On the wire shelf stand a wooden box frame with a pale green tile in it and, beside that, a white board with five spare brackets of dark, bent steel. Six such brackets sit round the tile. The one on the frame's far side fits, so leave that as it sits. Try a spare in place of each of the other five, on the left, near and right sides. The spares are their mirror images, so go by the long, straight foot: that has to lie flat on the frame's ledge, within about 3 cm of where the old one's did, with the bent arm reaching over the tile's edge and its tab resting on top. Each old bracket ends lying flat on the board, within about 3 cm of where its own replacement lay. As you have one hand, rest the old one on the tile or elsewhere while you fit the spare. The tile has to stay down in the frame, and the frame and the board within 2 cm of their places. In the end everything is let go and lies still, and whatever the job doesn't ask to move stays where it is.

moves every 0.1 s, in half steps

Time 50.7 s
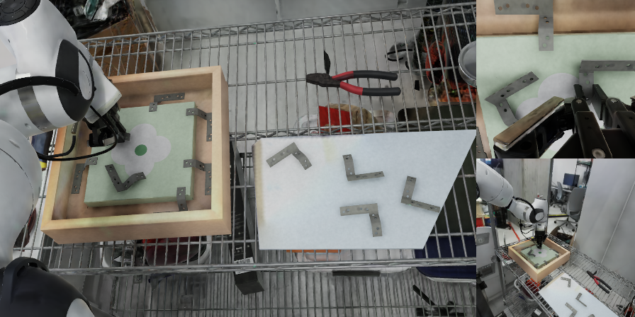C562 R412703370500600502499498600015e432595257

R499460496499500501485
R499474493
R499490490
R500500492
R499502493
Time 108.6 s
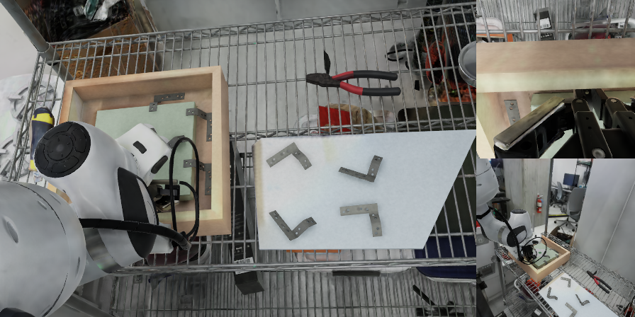C562 R431707335499598519400499500015e447563244

R493502501
R493502501
R493502501
R493502501
R496502501
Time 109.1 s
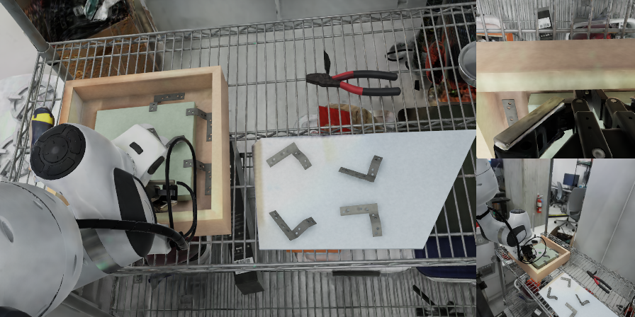C562 R430707335500598519400500499015e446563244

hold
hold
hold
hold
hold
hold
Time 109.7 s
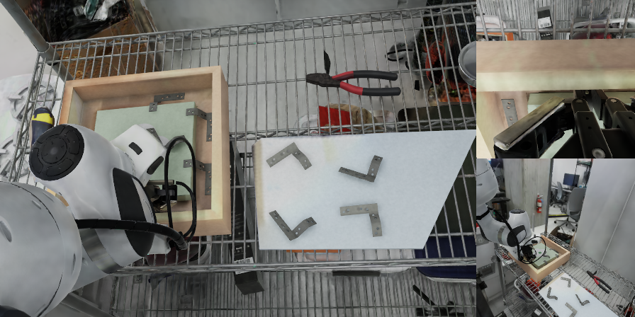C562 R430707335500598519400500499015e446563244

R500500500500500500525
R500498500500500500525
R500488500500500500525
R500476500500500500517
R501460499497498500508
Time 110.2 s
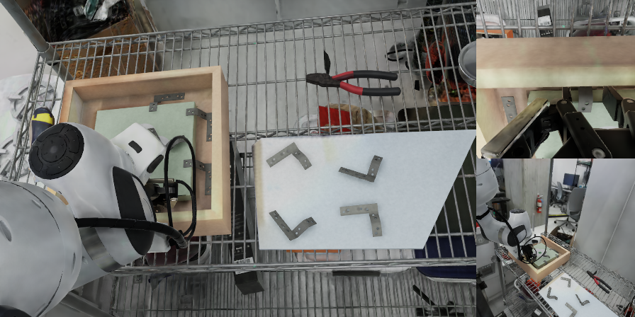C562 R430707336500598520400500499040e446563244

R502444496497496500500
R509446498495482497510
R517454498490468495510
R527470500489454494508
R531482505488446492500
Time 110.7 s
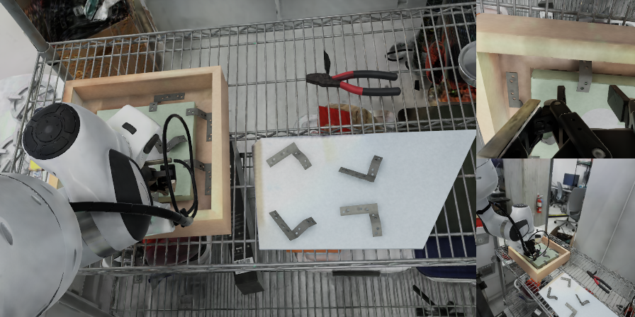C562 R431701339499598519401502485050e449561242

R534492508488442492500
R529498512489442494500
R525502516489440494500
R523504517489440497500
R522506518489440497500
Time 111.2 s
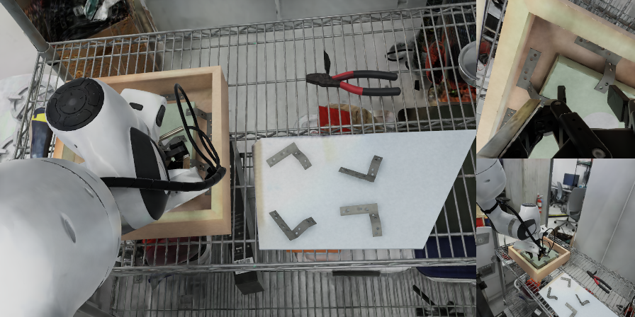C562 R437700342498599515412506453050e456563243

R521504521489440497500
R523504523490440498500
R521502521490440498500
R521502521492440500500
R521502521492438500500
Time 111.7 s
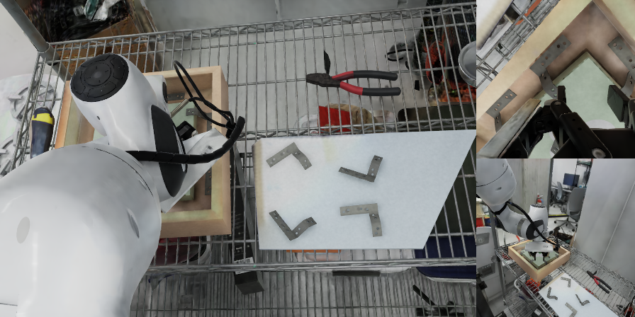C562 R441701346497599510434506425050e462568245

R523502523490438501500
R521502524490438501500
R521502524491440502500
R521504524493440504500
R520504522493440504500
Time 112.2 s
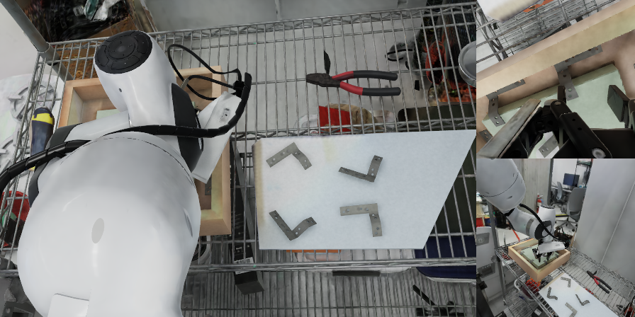C562 R446702350496600505464504407050e467574247

R521502524491438505500
R518504524491440505500
R518506524493442507500
R510516518494458505500
R505520512495472507500
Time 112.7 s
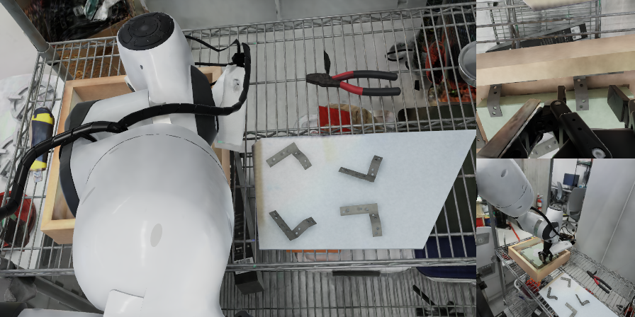C562 R450704353495600501493501400050e470581250

R498522504497482505500
R497518500497486505500
R497508500497490505500
R496504501497492505500
R496504501498492504500
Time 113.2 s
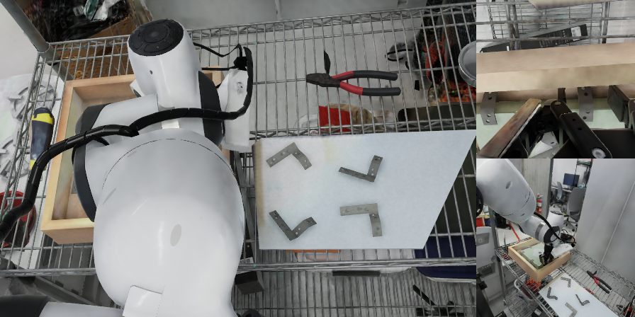C562 R450709354494600500497500400050e471585251

R494508500498492504500
R496506498497492503500
R494502500498494504500
R496496501498494504500
R494492502498494504500
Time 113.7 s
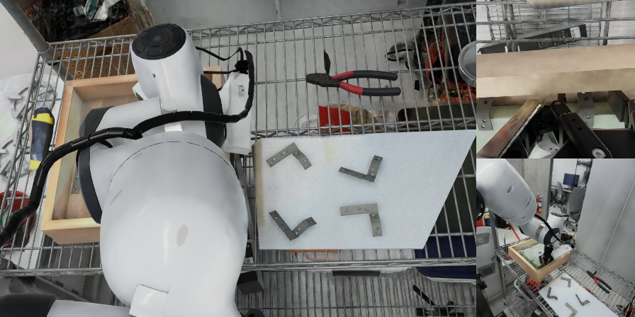C562 R451711353494600500498500400050e471586251

R494492502498494504500
R496492501498492504500
R496494498497494503500
R496496496
R497496497
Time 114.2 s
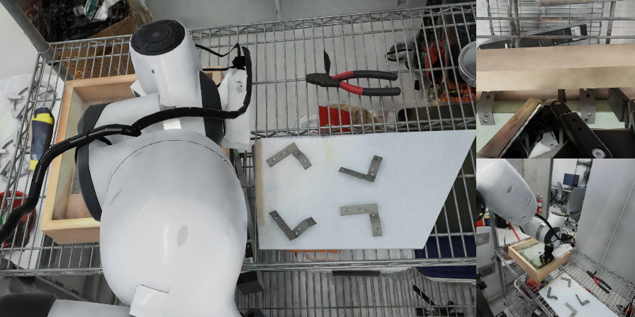C562 R450710354494600499501499400050e471586252

R497498497
hold
hold
hold
hold
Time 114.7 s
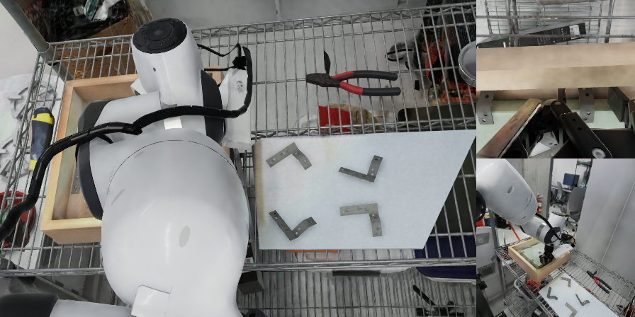C562 R450710354493600498501499400050e471587252

hold
R500500500500500500460
R500500500500500500460
R500500500500500500460
R500500500500500500462
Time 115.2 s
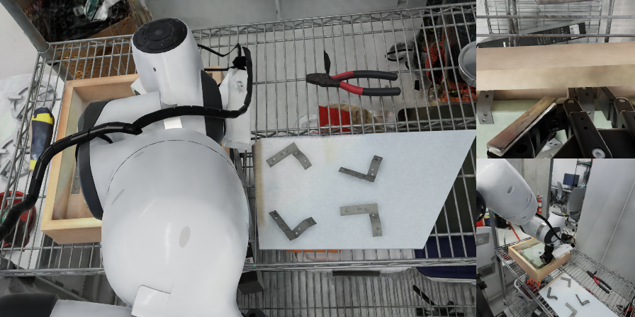C562 R450710354493600498501499400023e471587252

R500488500500500500472
R500474500500500500481
R494454500501500499485
R490436498501500499485
R465432497500500492485
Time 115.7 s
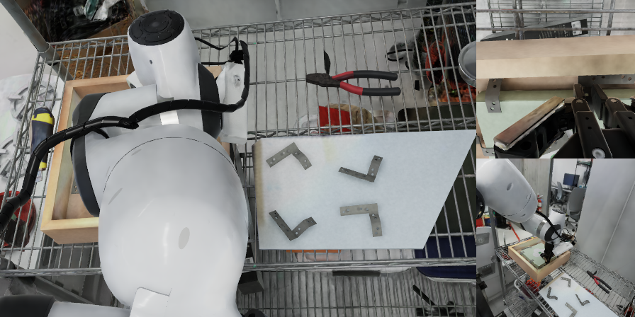C562 R448705355492600499501499400015e471585251

R442436492499500484490
R443452490500502482490
R431468489499504474490
R430478490500504467490
R434484495502504463490
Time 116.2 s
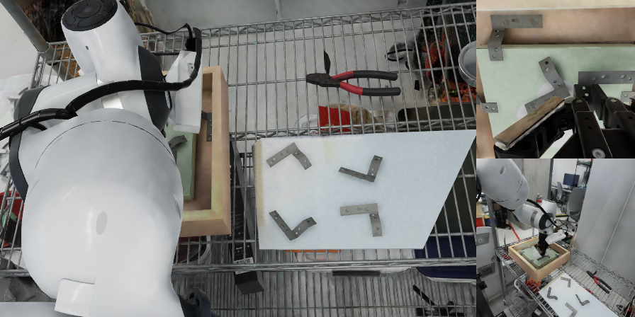C562 R433699355499600498502498400015e462581252

R432488502504506462490
R440490508505506463490
R450490513506506468490
R465492515506506471490
R478502517506506476490
